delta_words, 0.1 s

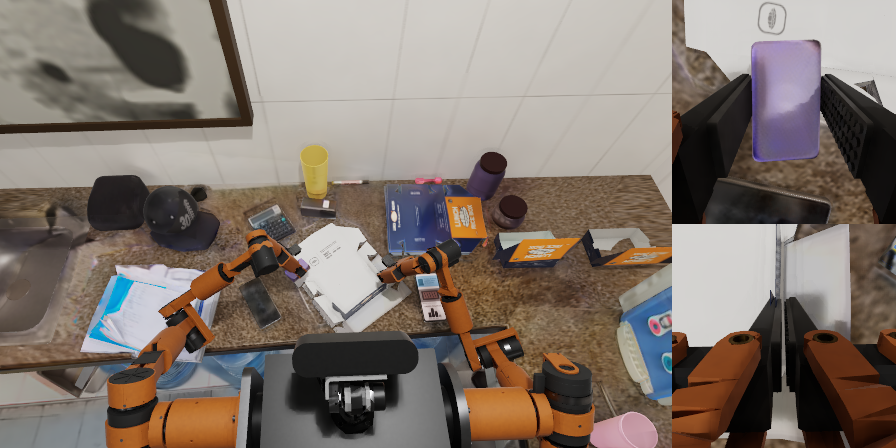R 138 1202 554, -25 91 33, 80 0 60, 2. L -130 1156 557, 21 95 21, 70 0 -72, 40. Camera 1257, -1 85 53, 100 1 0

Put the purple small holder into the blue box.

R right 0 tipaway 0 close 2 L right 58 up 2 near 21 cw 3 close 11
